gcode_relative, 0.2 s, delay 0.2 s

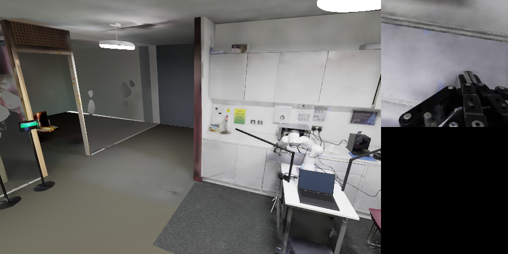R 316 313 -99, 49 -10 -87, -6 99 -15, 0. Camera -2589 581 1160, 88 36 -30, 37 -93 0

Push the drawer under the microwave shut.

G91 G1 X4.6 Y-0.2 Z0.0 A-0.1 B-0.2 C-0.1 S0.4
